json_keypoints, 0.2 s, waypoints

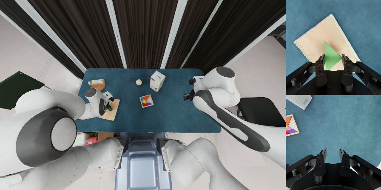R 358 -336 245, 0 0 -100, 6 -100 0, 36. L 329 322 54, 0 -1 -100, -65 -76 0, 45. Camera 104 2 879, 40 1 -92, 3 -100 0
{"right": {"points": [357.4, -336.6, 365.1, 355.9, -308.4, 245.1, 359.3, -364.6, 245.1]}, "left": {"points": [329.2, 322.6, 174.3, 308.3, 297.3, 54.4, 350.7, 346.3, 54.1]}}

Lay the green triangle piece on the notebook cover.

{"right": {"points": [357.6, -336.5, 365.1, 355.8, -308.3, 245.1, 359.4, -364.7, 245.1]}, "left": {"points": [326.5, 327.5, 165.6, 318.7, 317.4, 45.7, 334.8, 336.0, 45.6]}}
